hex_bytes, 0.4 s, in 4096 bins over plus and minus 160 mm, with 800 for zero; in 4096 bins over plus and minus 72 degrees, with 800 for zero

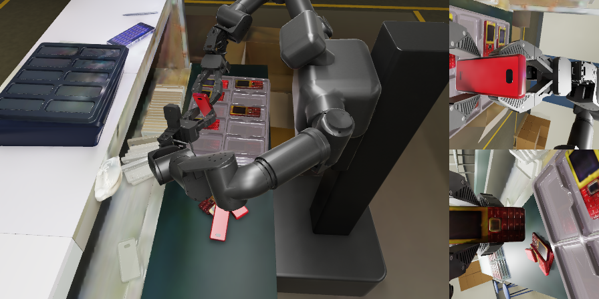R -74 770 897, -24 48 -85, 91 -20 -37, 55. L -70 810 884, 40 23 89, 91 -19 -36, 55. Camera 1032, 0 76 65, 100 0 0

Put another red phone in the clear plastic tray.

7FC8017FE801804800A5E80B8087F5800800800378
